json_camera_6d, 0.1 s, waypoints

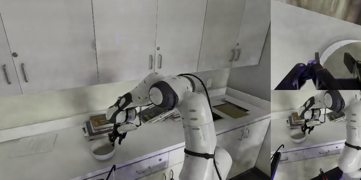R -132 375 1088, -15 96 25, -77 4 -63, 51. Camera 837, 0 -93 -36
{"arm": {"position": [-0.132, 0.375, 1.088], "rotation": [0.613, 0.289, -0.736, -0.775, 0.038, -0.631], "gripper": 0.051}}

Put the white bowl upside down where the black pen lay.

{"arm": {"position": [-0.146, 0.359, 1.118], "rotation": [0.614, 0.286, -0.736, -0.775, 0.040, -0.631], "gripper": 0.051}}
